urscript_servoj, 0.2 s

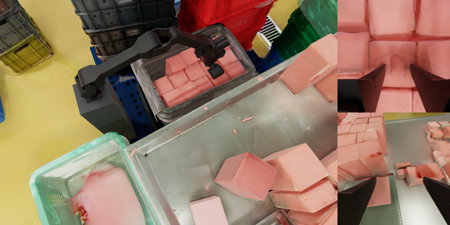R joints -1 73 85 -52 -1 1, 357 -443 270, 76 0 -64, -1 -100 -2, 86. L joints 2 166 123 -27 -1 -3, 575 468 -222, 33 3 -94, 10 -99 1, 44. Camera 162 -15 759, 11 31 -94, 93 -36 -1
servoj([-0.0117, 1.2825, 1.4841, -0.8994, -0.0119, 0.0139]) # right
rq_move(0) # right
servoj([0.0436, 2.8969, 2.1448, -0.4774, -0.0097, -0.0596]) # left
rq_move(123) # left

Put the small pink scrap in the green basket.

servoj([0.0440, 2.9083, 2.1508, -0.4801, -0.0149, -0.0600]) # left
rq_move(127) # left
